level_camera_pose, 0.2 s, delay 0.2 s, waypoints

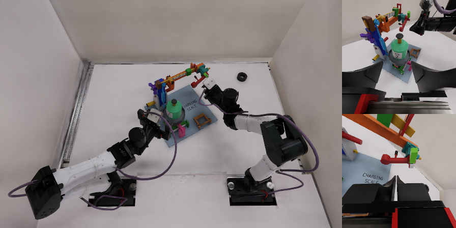R 167 799 607, -50 18 85, 72 -45 52, 2. L -45 757 414, 50 12 86, 86 0 -50, 91. Camera 950, -1 87 50, 100 1 0
R542700402450518585572455552002 L489689354550512586586500450091

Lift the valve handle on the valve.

R542700402450517585573456552001 L487689351553506585585500447093
